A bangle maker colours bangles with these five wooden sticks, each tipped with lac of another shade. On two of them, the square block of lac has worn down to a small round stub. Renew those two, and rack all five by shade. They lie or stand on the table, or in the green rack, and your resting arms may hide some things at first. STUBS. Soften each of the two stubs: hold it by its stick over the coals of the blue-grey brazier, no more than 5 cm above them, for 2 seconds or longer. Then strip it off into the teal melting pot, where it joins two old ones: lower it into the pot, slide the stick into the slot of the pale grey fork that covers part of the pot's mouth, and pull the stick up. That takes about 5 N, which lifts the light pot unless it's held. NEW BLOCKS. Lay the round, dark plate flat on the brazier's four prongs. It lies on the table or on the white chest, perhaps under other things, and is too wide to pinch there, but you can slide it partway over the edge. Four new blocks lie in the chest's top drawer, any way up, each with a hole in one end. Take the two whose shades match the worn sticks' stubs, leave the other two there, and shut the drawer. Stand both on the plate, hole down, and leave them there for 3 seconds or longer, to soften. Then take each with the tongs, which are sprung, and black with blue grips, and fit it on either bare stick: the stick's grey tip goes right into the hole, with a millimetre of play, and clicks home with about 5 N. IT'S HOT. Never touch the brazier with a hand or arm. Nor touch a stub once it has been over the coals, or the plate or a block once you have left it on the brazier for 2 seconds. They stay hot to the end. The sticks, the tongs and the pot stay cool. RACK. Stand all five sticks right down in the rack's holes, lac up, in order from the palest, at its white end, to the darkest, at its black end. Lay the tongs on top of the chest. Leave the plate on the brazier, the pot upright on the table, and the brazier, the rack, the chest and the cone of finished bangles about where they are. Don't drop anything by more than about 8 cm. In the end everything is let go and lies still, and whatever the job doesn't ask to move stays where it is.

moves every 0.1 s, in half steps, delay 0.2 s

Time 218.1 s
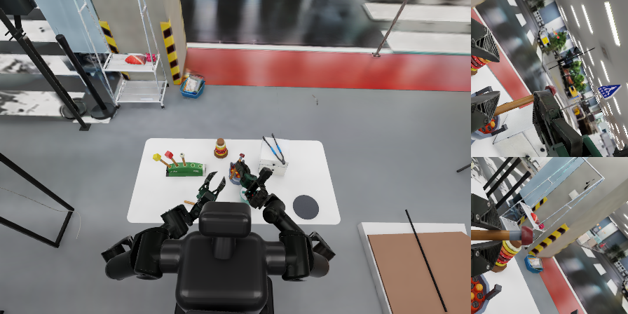C557 R508777427466522592578562514014e587770303 L485779409545508589580540456041e389765297

R479484505504504516490
R484490504503504512490
R484490504502504510490
R493494504
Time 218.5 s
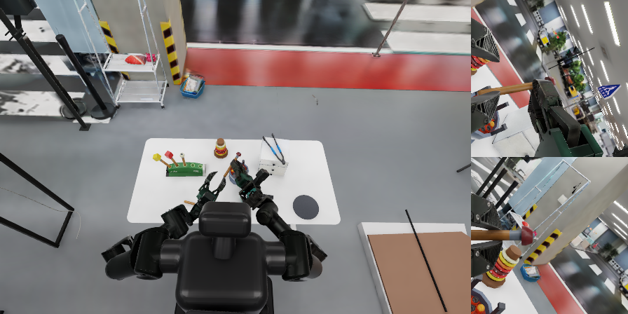C557 R502774428467516593570570513014e580774302 L485779409545508589580540456041e389765297

R493494504501502506490
R493492504502502508490
R488492503502502508490
R491492504502504508490
